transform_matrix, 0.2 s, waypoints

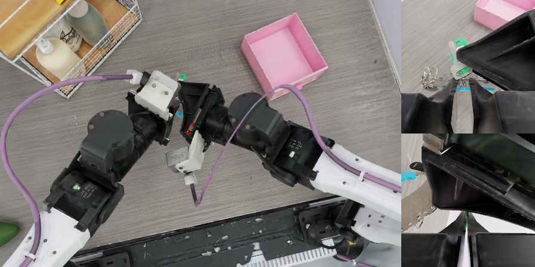R 330 5 227, 56 76 -34, 28 21 94, 4. L 317 27 206, 66 -65 -39, -70 -71 0, 11. Camera 141 5 764, 18 -4 -98, -22 -98 0
right matrix: -0.779 0.277 0.562 0.330 0.620 0.211 0.755 0.005 0.090 0.937 -0.336 0.227; gripper: 0.004
left matrix: 0.276 -0.702 0.656 0.317 -0.277 -0.712 -0.645 0.027 0.920 -0.004 -0.392 0.206; gripper: 0.011

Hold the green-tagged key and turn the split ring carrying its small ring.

right matrix: -0.778 0.277 0.564 0.330 0.621 0.211 0.754 0.005 0.090 0.937 -0.336 0.227; gripper: 0.000
left matrix: 0.277 -0.703 0.655 0.319 -0.274 -0.711 -0.647 0.027 0.921 0.000 -0.390 0.206; gripper: 0.009
